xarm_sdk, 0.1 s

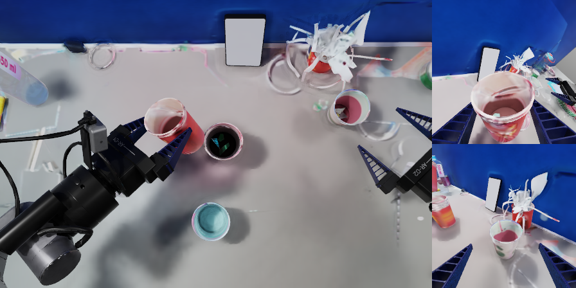R 405 -302 109, 71 67 -21, 68 -73 0, 103. L 410 85 180, 70 -68 -20, -51 -68 52, 73. Camera 299 5 857, 11 1 -99, 0 -100 -1
right.set_servo_cartesian([405.5, -302.2, 108.6, 179.8, -78.0, 43.4])
right.set_gripper_position(844)
left.set_servo_cartesian([409.8, 84.7, 179.8, 111.3, -56.1, 27.8])
left.set_gripper_position(600)

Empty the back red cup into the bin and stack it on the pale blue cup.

right.set_servo_cartesian([405.4, -302.3, 108.7, 179.5, -78.0, 43.6])
right.set_gripper_position(850)
left.set_servo_cartesian([409.8, 84.6, 179.9, 111.3, -56.0, 27.8])
left.set_gripper_position(576)
